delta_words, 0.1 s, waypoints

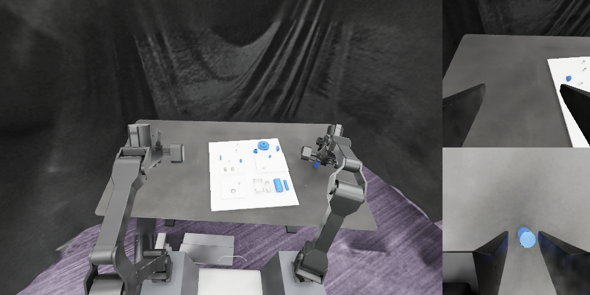R 450 800 538, 12 94 31, 93 0 -36, 34. L -227 565 443, 1 65 76, 100 0 -1, 86. Camera 844, -2 78 62, 100 2 0

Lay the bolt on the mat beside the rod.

R left 2 tipaway 0 close 1 L open 1
